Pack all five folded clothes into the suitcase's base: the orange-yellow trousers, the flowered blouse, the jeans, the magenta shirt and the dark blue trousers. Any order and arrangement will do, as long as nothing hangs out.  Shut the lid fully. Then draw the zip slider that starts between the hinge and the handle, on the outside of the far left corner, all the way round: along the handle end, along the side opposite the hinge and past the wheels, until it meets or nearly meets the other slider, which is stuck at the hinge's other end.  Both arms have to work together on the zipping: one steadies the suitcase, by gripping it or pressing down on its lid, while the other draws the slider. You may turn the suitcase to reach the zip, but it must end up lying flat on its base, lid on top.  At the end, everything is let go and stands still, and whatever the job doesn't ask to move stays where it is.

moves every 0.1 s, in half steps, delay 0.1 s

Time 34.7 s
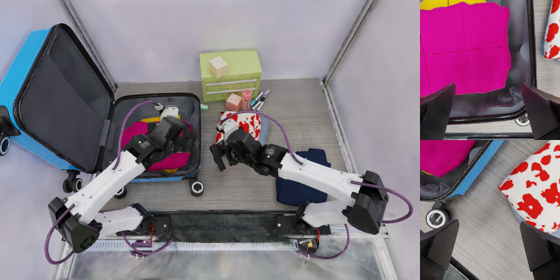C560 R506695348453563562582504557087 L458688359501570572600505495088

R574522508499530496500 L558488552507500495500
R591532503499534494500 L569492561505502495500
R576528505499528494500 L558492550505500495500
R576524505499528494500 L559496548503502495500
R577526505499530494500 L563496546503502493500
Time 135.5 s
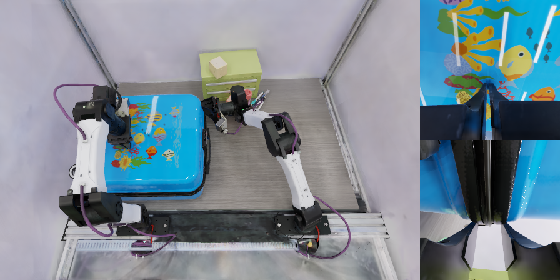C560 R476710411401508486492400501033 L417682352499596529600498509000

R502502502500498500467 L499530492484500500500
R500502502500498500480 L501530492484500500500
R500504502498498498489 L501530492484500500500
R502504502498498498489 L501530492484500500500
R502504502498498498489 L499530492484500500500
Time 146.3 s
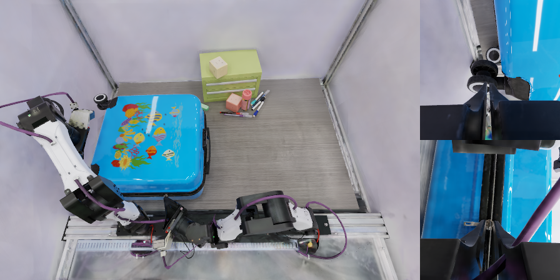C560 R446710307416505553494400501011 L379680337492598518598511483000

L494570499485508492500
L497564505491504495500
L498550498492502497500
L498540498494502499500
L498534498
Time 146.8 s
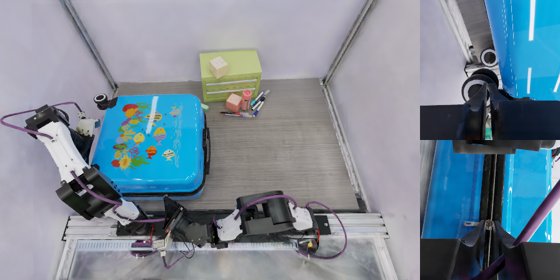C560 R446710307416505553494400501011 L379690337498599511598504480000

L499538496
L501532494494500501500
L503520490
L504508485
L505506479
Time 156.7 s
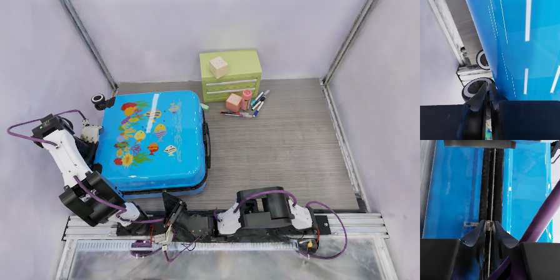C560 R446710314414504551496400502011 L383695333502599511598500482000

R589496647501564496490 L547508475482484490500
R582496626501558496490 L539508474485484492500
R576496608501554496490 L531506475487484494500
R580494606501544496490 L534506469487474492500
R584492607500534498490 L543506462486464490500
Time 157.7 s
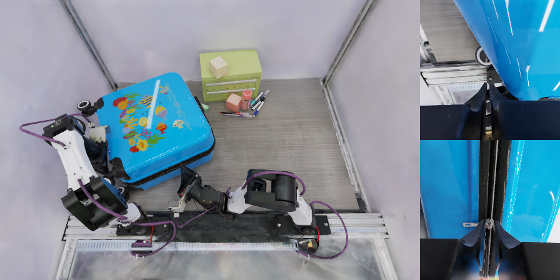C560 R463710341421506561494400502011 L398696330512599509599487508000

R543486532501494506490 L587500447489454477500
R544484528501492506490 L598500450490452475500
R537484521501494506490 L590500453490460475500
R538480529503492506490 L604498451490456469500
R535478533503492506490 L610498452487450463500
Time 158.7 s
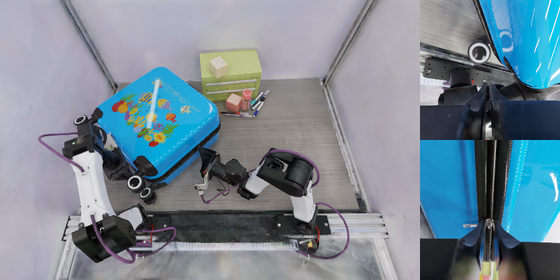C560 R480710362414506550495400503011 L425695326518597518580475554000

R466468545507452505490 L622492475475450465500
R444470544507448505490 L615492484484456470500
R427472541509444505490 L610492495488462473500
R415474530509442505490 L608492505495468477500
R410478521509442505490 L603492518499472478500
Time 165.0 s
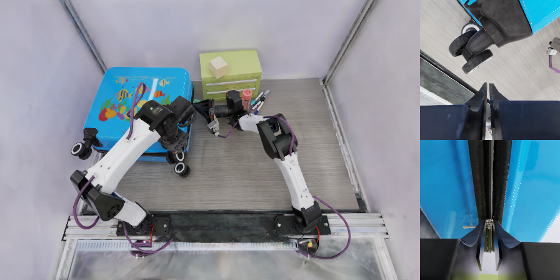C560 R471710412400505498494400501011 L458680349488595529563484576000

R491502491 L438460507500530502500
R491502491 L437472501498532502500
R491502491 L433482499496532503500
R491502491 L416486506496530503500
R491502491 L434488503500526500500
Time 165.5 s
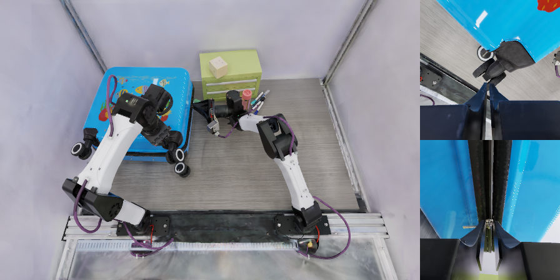C560 R471710412400505498495400501011 L444677351487595528571489570000

R491502491 L438492503500530500500
R491502491 L438496505500532500500
R491502491 L425500511498532502500
R491502491 L439500511500528502500
R491502491 L441500512500530502500
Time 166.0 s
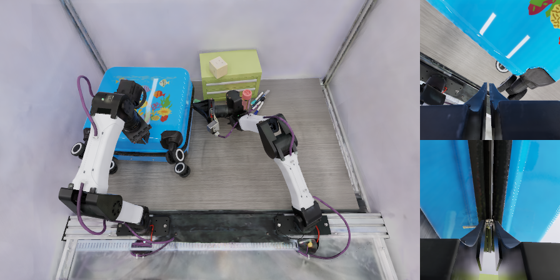C560 R471710412400505498495400501011 L428677352486595526578494562000

R491502491 L439502515500532502500
R491502491 L422504519501530504500
R491502491 L440504521500528502500
R491502491 L441504525500530502500
R491502491 L435502527501530504500
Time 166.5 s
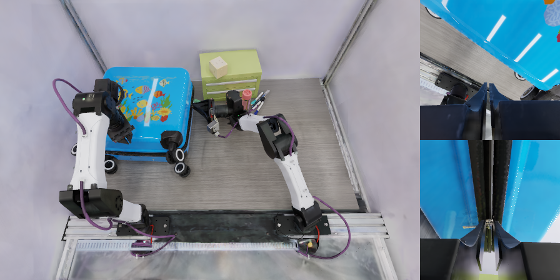C560 R471710412400505498495400501011 L414678353486596523584499554000

R491502491 L419498530503530504500
R491502491 L435492529507526503500
R491502491 L436490531507528505500
R491502491 L432490532505530505500
R491502493 L416490534505530505500
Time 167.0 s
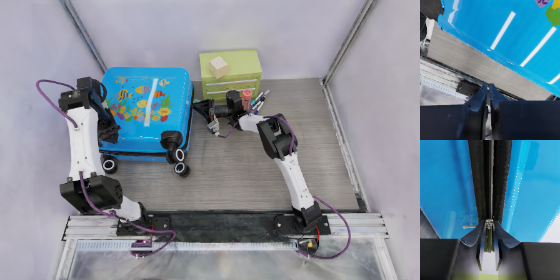C560 R471710412400505498495400501011 L401679355484596522589504546000

R493502493 L430494530505526503500
R493502493 L431494528505528505500
R493502493 L430492530505528505500
R493502493 L416490532505528507500
R493502493 L429492528505524505500
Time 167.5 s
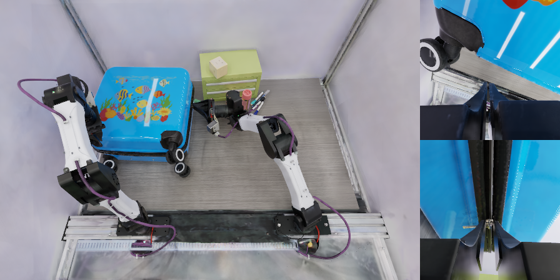C560 R471710412400505498495400501011 L384679358482596520593510537000

R493502493 L433496526505526503500
R493502493 L437492525505526503500
R493502493 L435490525507524505500
R493502493 L443494522505522503500
R493502493 L456496516502520502500
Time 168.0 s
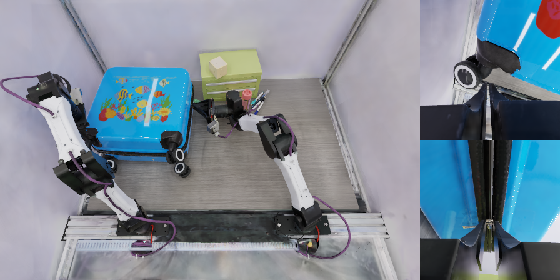C560 R471710412400505498495400501011 L372679361480596520595514528000

R493502493 L464492517504518501500
R493502493 L472492514504514499500
R491502491 L477494509504512499500
R493502493 L479494509504512499500
R493502493 L481494509504512497500
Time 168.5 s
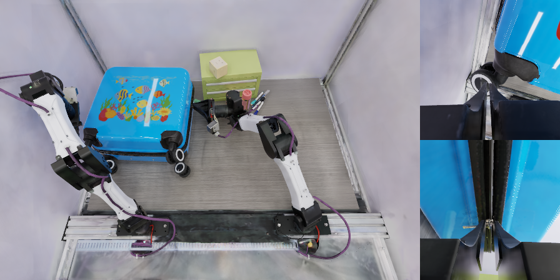C560 R471710412400505498495400501011 L367679362479596519596517522000

R493502493 L479494509504510499500
R493502493 L479494509504510499500
R493502493 L487496508506508497500
R493502493 L491494507506506497500
R493502493 L495494507506506497500
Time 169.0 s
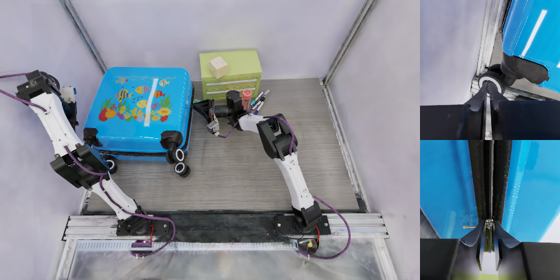C560 R471710412400505498495400501011 L364679363478596519596518520000

R493502493 L497496507506506497500
R493502493 L497496507506506497500
R493502493 L497496507506504497500
R493502493 L499496506506504497500
R493502493 L499498506506502497500
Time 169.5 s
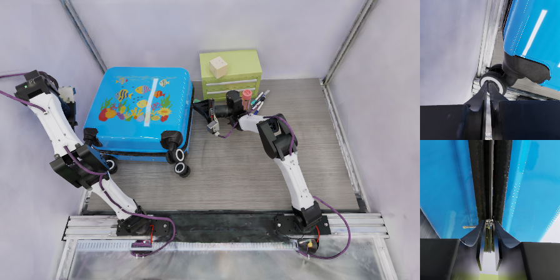C560 R471710412400505498495400501011 L364678363479596521597517519000

R493502493 L501500506
R493502493 L501500504
R493502493
R493502493
R493502493
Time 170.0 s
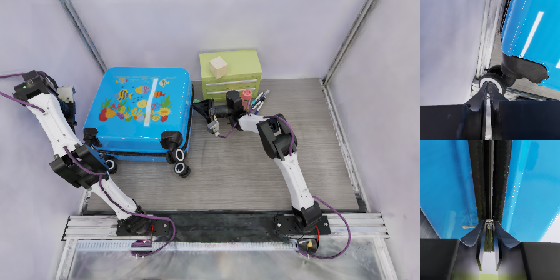C560 R471710412400505498495400501011 L364678363481596522597515518000

R493502493
R493502493 L497526505498498500500
R493502493 L495554507494494499500
R493502493 L497584507489492495500
R493502493 L497590507490488497500
R493502493 L495564507494488501500
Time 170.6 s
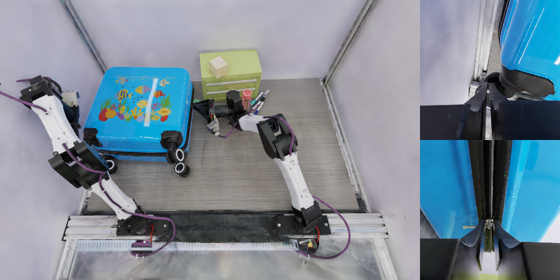C560 R471710412400505498495400501011 L364689364485597516598512518000

R493502493 L498546498497488505500
R493502493 L500532486497490505500
R493502493 L511530462481490497500
R493502493 L518518443470490490500
R493502493 L530510437474490488500
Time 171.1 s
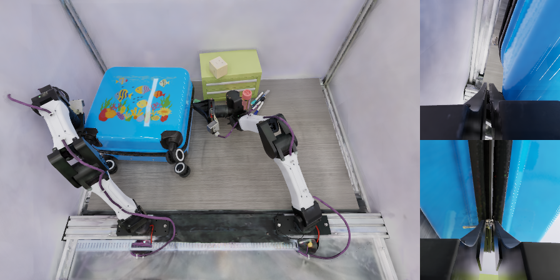C560 R471710412400505498495400501011 L363697363485598513597512521000

R493502493 L536514428476490489500
R493502493 L558512407477482481500
R493502493 L579508386478474471500
R495502493 L597502373475470463500
R499502494 L593502384471476464500
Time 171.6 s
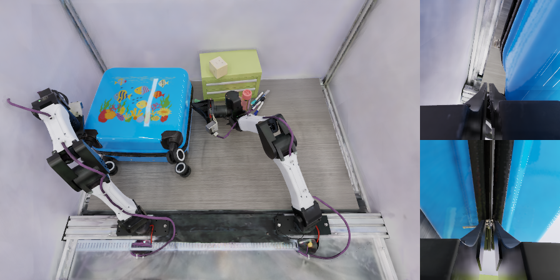C560 R469710412400505500495400500011 L364698358485598515595510529000

R503502493 L609500382472474458500
R508502497 L622498376471470452500
R508502497 L617498383471474454500
R508502497 L608498394470480458500
R508502499 L609498400470482458500
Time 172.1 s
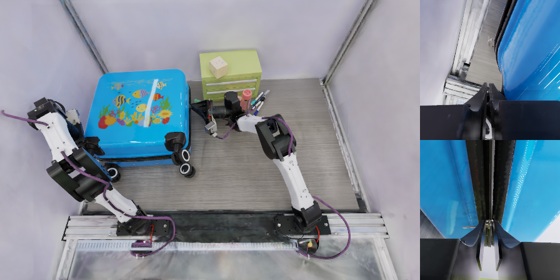C560 R468710411400505499495400500011 L369698351491599514592503538000

R508502501 L624498392471476454500
R508502501 L620498394471478454500
R508502501 L616498403470482456500
R507502503 L625496399471480450500
R507502503 L616498409471482454500
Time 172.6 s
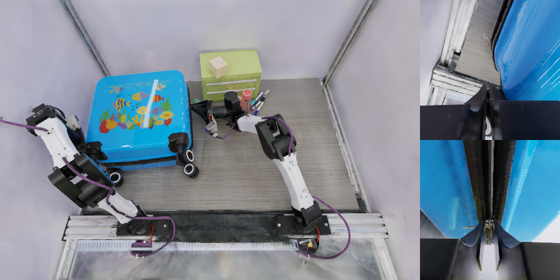C560 R469710411400505497495400500011 L373698346494599515589498546000

R507502503 L627496399473480449500
R507502505 L620496408471484452500
R505502505 L635494396471478450500
R505502505 L630494405471482454500
R503502506 L623494410471486456500
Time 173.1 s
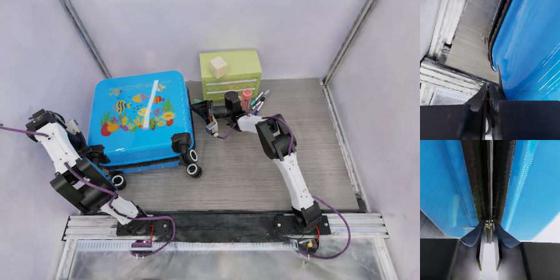C560 R469710411400505496495400501011 L378698341498599516585493553000

R503502504 L634492402471482452500
R501502504 L623494412471484454500
R501502504 L618494417471486456500
L616494419471488456500
L633494409473484455500
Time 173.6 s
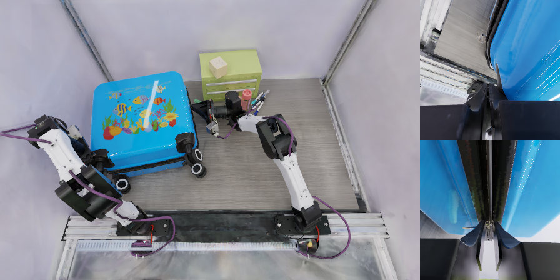C560 R469710411400505496495400501011 L382697337500599516581491558000

L631496409473484455500
L625494414471488456500
L636496408471484454500
L625498416471486454500
L622498420471488456500
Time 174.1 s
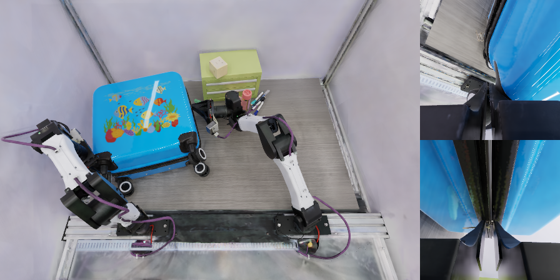C560 R470710411400505497495400501011 L387697333500599517578489562000

L613496427471492456500
R497502496 L602498435472494458500
R497502496 L599498440474494457500
R497502496 L573496457479494467500
L549494475486494474500
L523492495491494481500
L522492495492494483500
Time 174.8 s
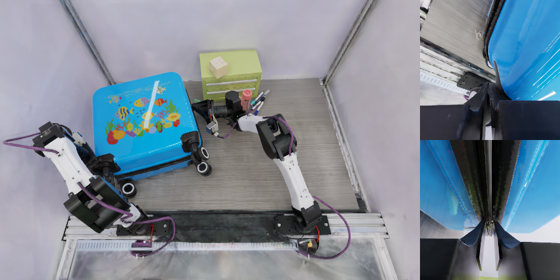C560 R470710412400505498495400501011 L389697331502599515576488564000

L516472496501504490500
R500502498 L508452497510512501500
L504416499518524510500
L503392495519534518500
L526394512517542522500
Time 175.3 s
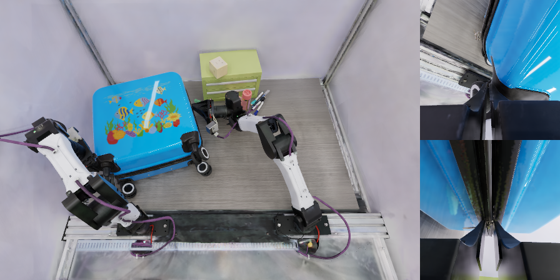C560 R470710412400505498495400501011 L387687333500598521581487557000

L550408527515546522500
L573448542508544515500
L575474548502536512500
L566490549500526512500
L544494536499512510500
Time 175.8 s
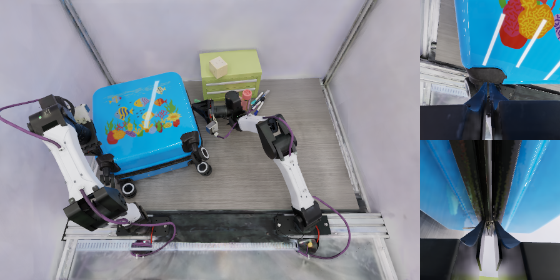C560 R470710412400505498495400501011 L399676343498595530595492529000

L536492543502508512500
L531492548502506512500
L534490554502508512500
L531490550503508510500
L519492536501502510500
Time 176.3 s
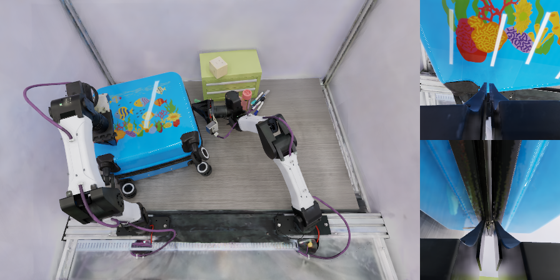C560 R470710412400505498495400501011 L409675353499595532599496517000

L514492526501500508500
L513490520501500508500
L513490518
L512490514499500506500
L510492511
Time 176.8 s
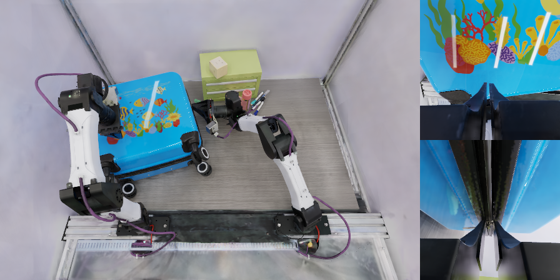C560 R470710412400505498495400501011 L412673358498594534599498513000

L509494509497500505500
L511496505
L508496501494500503500
L505496495494498503500
L501498492494496503500
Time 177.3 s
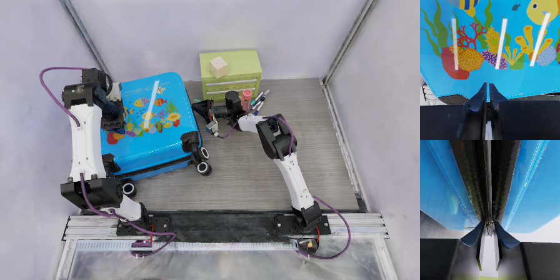C560 R470710412400505498495400501011 L413672361498594534599498511000

L501500490497496505500
L501500490497496505500
L501500490497496505500
L501500490
L499500492
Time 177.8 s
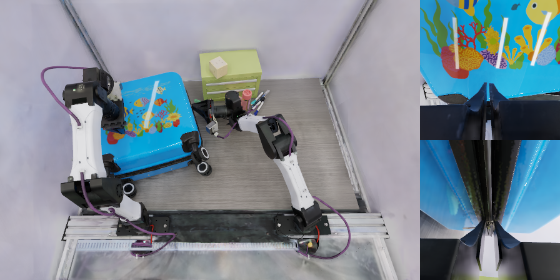C560 R470710412400505498495400501011 L413672360497595532599499512000

L499500494
hold
hold
hold
R500502500500506500490 L504518499493502497500
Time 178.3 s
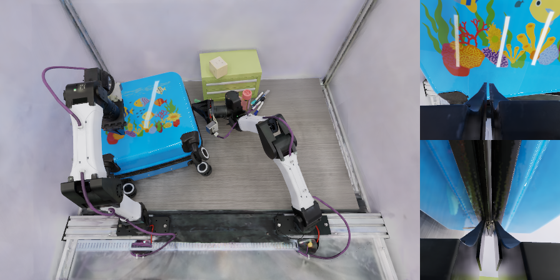C560 R470710411400505498495400501011 L413672360496595532599500513000

R500500500500514502490 L506536499485504496500
R500502502500518502490 L506560499479504497500
R501500506501522504490 L504578501475504495500
R499500510500518502490 L503580506481502497500
R499500510500514502490 L500570514492502497500
R495502497498506502490 L500544516
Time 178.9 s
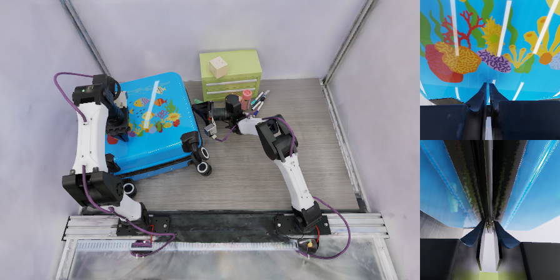C560 R470710410400505505495400500011 L414683357497598519599500512000

R491502481498502502490 L500528516
R494504458 L500528516
R500504439498498500490 L500528516
R502504417 L500528516
R504506402498494502490 L500528516
